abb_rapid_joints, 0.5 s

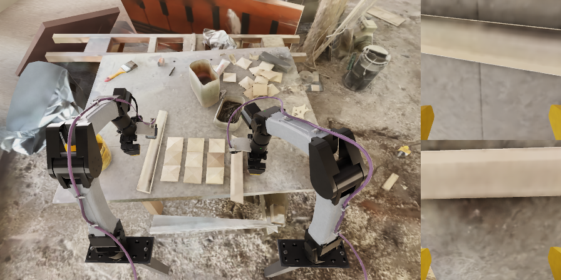R joints 27 109 79 -58 -3 -60, 314 -140 72, 0 7 -100, 100 -6 0, 93. L joints 2 113 84 -55 6 88, 393 309 74, 11 -10 -99, -99 -7 -11, 92. Camera -121 -6 843, 56 3 -83, 2 -100 -2
T_ROB_R: MoveAbsJ [26.9,109.5,79.2,-58.0,-3.4,-59.8], vmax, fine, tool0;
T_ROB_R: g_MoveTo 92.9;
T_ROB_L: MoveAbsJ [2.1,113.0,84.1,-54.8,5.9,88.1], vmax, fine, tool0;
T_ROB_L: g_MoveTo 92.0;

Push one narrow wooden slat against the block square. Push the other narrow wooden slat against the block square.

T_ROB_R: MoveAbsJ [26.8,116.0,75.2,-48.4,-3.4,-59.8], vmax, fine, tool0;
T_ROB_L: MoveAbsJ [2.1,120.7,82.4,-52.3,3.5,96.7], vmax, fine, tool0;
T_ROB_L: g_MoveTo 93.0;
